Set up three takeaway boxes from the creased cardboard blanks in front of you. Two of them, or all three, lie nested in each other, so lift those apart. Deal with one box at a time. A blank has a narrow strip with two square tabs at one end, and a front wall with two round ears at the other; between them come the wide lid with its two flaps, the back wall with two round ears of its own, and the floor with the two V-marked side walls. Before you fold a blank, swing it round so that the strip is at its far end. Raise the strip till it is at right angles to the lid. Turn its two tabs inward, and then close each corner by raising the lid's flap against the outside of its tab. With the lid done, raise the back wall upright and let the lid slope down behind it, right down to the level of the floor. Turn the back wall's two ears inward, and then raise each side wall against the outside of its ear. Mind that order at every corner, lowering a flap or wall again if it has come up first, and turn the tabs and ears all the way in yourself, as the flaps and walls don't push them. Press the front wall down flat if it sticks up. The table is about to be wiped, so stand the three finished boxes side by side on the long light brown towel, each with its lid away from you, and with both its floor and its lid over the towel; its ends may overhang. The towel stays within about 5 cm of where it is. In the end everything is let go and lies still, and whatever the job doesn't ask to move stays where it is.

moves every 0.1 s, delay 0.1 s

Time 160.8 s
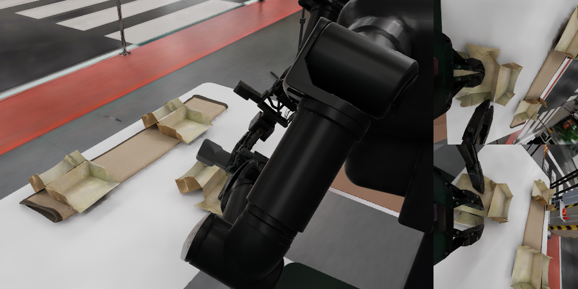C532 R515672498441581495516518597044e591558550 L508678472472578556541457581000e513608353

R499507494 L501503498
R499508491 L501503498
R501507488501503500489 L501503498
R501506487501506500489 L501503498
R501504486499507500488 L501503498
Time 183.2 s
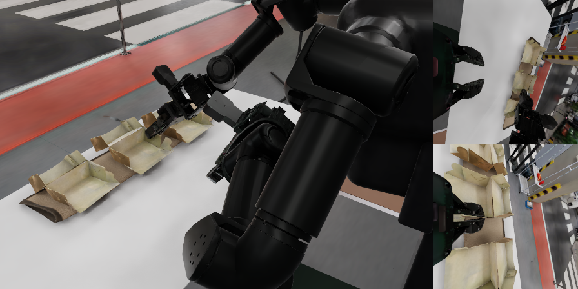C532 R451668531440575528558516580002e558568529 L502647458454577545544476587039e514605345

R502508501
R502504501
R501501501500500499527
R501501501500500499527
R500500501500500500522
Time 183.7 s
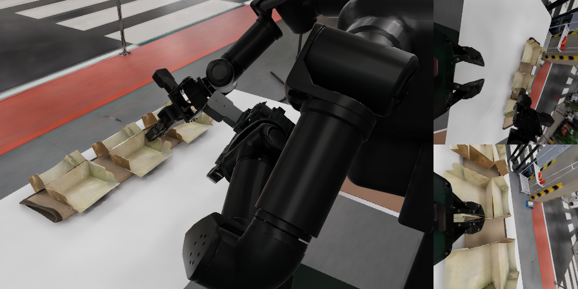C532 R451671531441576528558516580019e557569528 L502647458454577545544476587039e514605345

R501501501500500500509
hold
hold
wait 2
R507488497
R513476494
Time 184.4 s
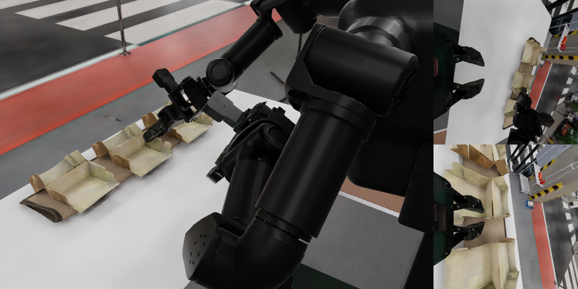C532 R452670531441576528558516580028e558568529 L502647458454577545544476587039e514605345

R516468492
R517467490
R523468486500500501507
R527468483500500501507
R531470481499499500511
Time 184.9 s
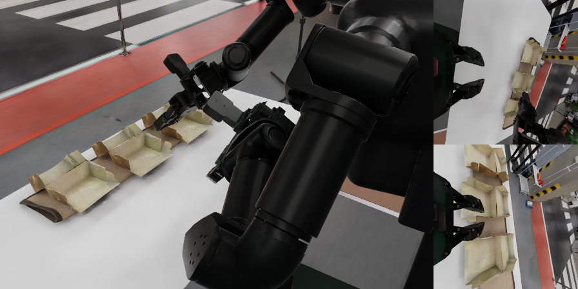C532 R464655526441576529559515580032e566559539 L502647458454577545544476587039e514605345

R531470482499499500508
R518481490500500501505
R505493495
hold
hold
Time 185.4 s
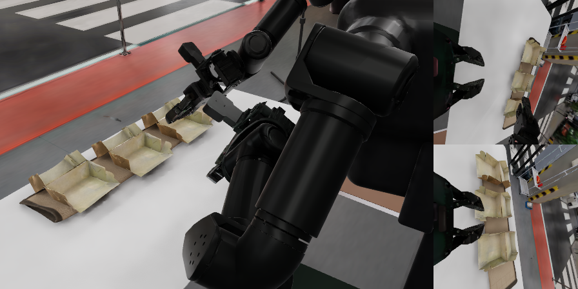C532 R472648521441575528558516580039e573554543 L502647458454577545544476587039e514604345

hold
L485501499
L470502499499501500500
L457501497
L471499498
L472500498499500501500
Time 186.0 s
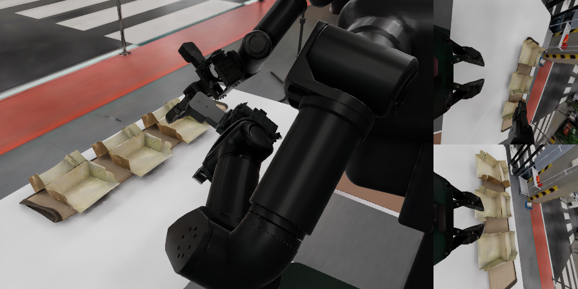C532 R472648521441575528558516580039e573554543 L491647458454577545545476586039e509600343

L468502499
L455500497498500501500
L472500497
L471499498499500502495
L468502499499501500495
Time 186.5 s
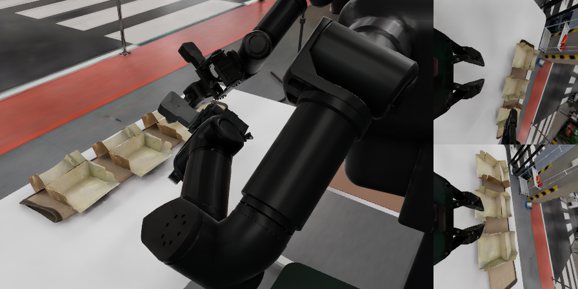C532 R472648521441575528558516580039e573555543 L479648458457578545547477585039e504595343

L457501496
L471499497
L473499497498500501500
L469501499
L458500498499500500500
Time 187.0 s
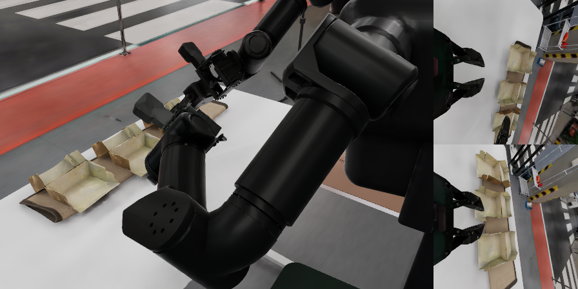C532 R472648521441575528558516580039e573555543 L464649457457579544548479585035e500592344

L472499498
L472499498499500501500
L468501499
L460501498498500500500
L474499499
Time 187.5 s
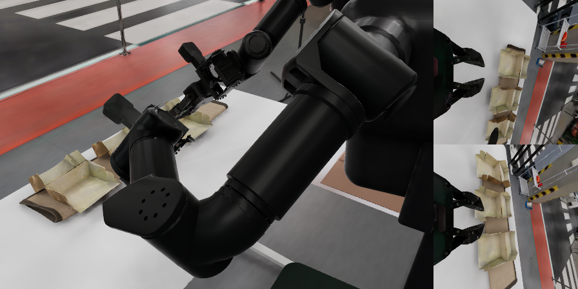C532 R472648521441575528558516580039e573555543 L450650457458580543550480585035e496589347

L474499499499500500495
L469503499499501499495e494500512
L461503498e492499515
L461504499500500500500
L461506498
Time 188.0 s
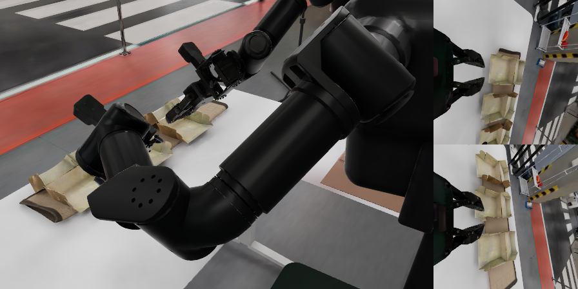C532 R472648521441575528558516580039e573555543 L434652457460581543551481584031e492588354

L464507497
L465506498499500500500
L465507499
L466506499498500500500
L478503499
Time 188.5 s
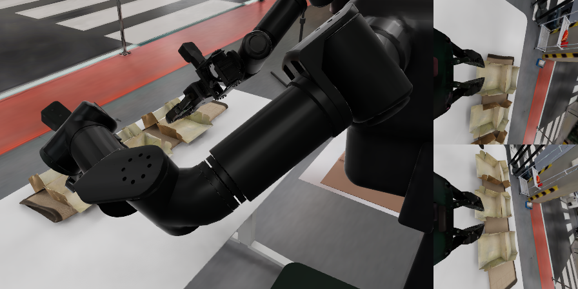C532 R472648521441575528558516580039e573555543 L419656456461582543552482583031e488586361

L482501499
L483503499
L483503498
L486502499
L488501499
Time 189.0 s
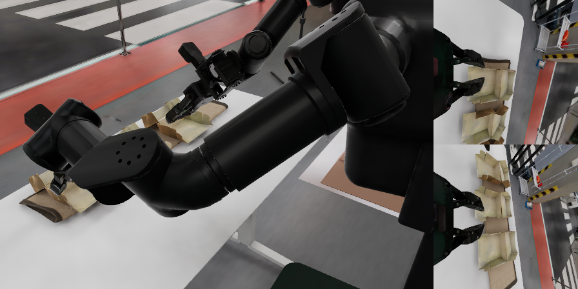C532 R472648521441575528558516580039e573555543 L410657456461582542552482583031e485583368

L491501499
L492501499
L491502499499501500500
L491502499
L492500499
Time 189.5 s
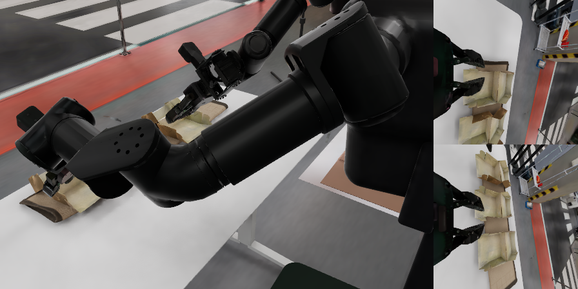C532 R472648521441575528558516580039e573555543 L406659456461582542553483583031e484582371

L496499499
L498499499
hold
hold
L495509504
L490518509
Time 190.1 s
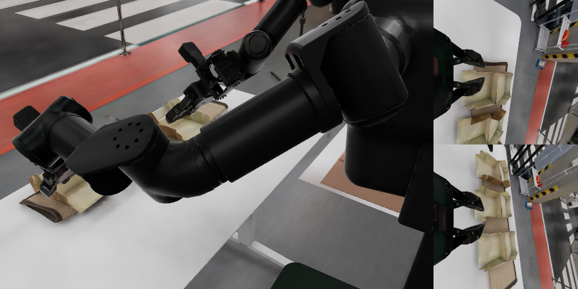C532 R472648521441575528558516580039e573555543 L404660456461582542553483583031e483581375

L489522512
L488521511
L488521510
L488521510
L492511505500499500469
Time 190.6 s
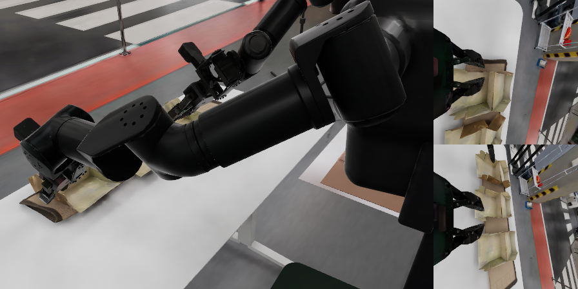C532 R472648521441575528558516580039e573555543 L399671463462582542554482583031e483581388

L496501499499499500469
L497497497500499501478
L498498498
L502495497503500504500
L504490496505500507500
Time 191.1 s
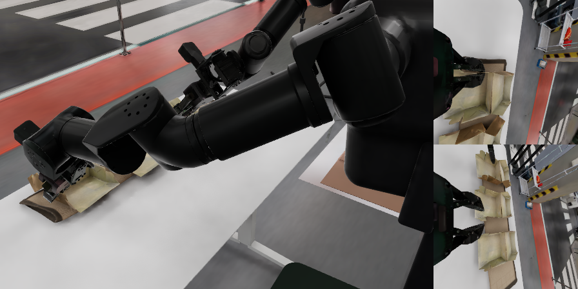C532 R472648521441575528558516580039e573555543 L399671463460582542553483583002e484581391

L509496492504501504500
L512502495502503501499
L506505497
L501508498499500499499
L500506499
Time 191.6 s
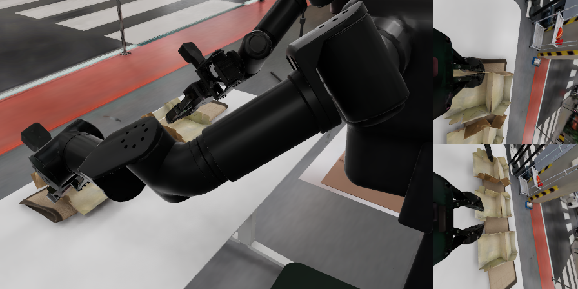C532 R472648521441575528558516580039e573555543 L402671460458578546556483581002e485586379

hold
L499501498500500500527
L499500498500500500527
L499500498500500501522
L499500499500500501509
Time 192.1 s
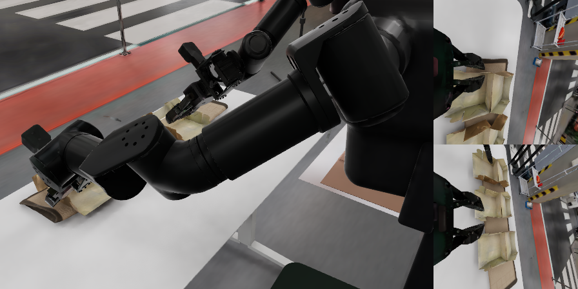C532 R472648521441575528558516580039e573555543 L402671461458578546556483581022e485586379

hold
hold
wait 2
L505488495
L509475490
L512468486
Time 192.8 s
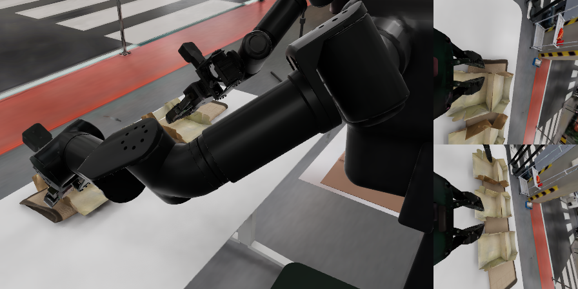C532 R472648521441575528558516580039e573555543 L403667458457578545555483582027e486585374

L515468487
L521470483500500500507e507500464
L525470480500500500507e510500462
L527470478501501499511
L527470477501501500508
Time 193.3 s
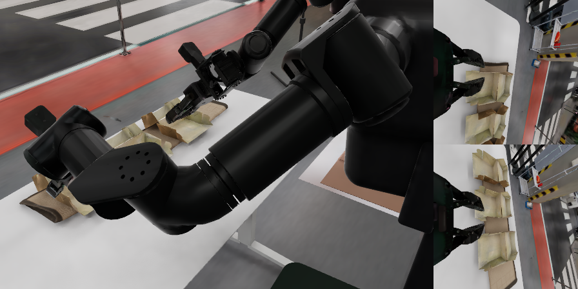C532 R472648521441575528558516580039e573555543 L412653450457578545555483582033e488584358

L516482486500501501505
L506495496
hold
hold
hold
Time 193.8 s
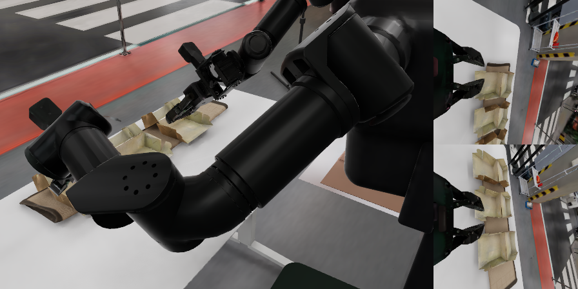C532 R472648521441575528558516580039e573555543 L417647445457578546556483581039e490581349

hold
hold
hold
hold
hold
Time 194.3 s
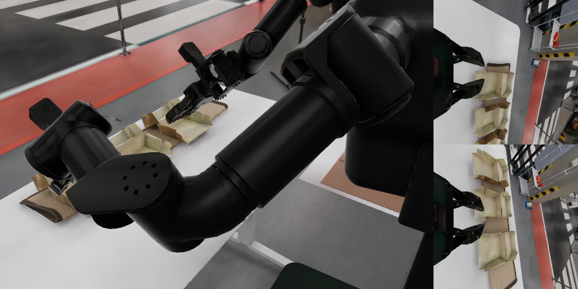C532 R472648521441575528558516580039e573555543 L417647445457578546556483581039e490582349

hold
hold
hold
hold
hold
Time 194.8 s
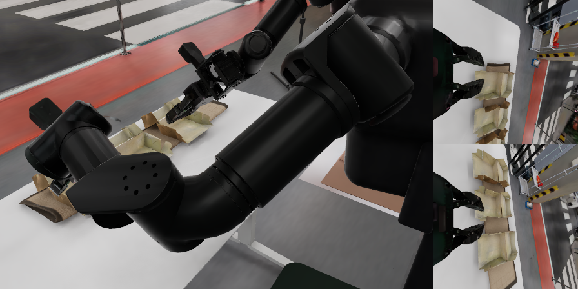C532 R472648521441575528558516580039e573555543 L417647445457578546556483581039e490582349

done
